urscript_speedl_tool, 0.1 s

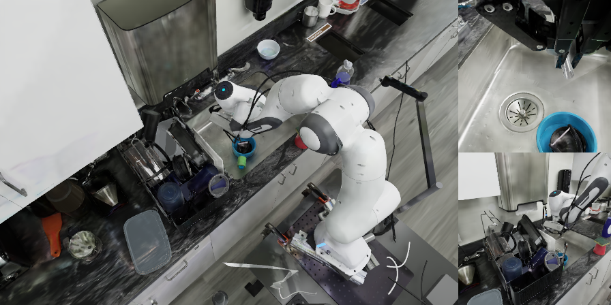R 54 1236 829, 21 93 31, 81 1 -58, 9. Camera 1354, 0 89 46, 100 0 0

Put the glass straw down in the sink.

speedl(in_tool([0.040, -0.006, 0.283, 0.04, 0.22, -0.18]), a=5)
rq_move(254)
